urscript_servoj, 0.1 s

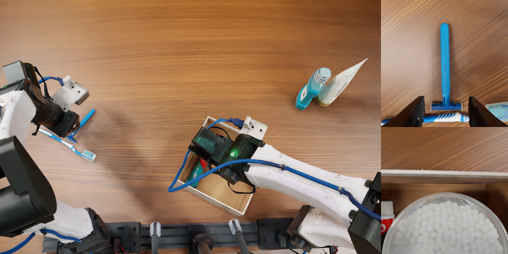R joints 54 82 47 -53 24 80, 188 -108 86, 33 -22 -92, -48 -88 4, 81. L joints 21 97 59 -46 10 57, 295 338 71, 17 -13 -98, -56 -83 1, 41. Camera 3 22 890, 31 -1 -95, -3 -100 0
servoj([0.9460, 1.4384, 0.8248, -0.9269, 0.4137, 1.3992]) # right
rq_move(53) # right
servoj([0.3584, 1.6848, 1.0318, -0.8074, 0.1722, 0.9990]) # left
rq_move(153) # left

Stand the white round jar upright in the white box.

servoj([0.9327, 1.4753, 0.7680, -0.8302, 0.4065, 1.3866]) # right
rq_move(154) # right
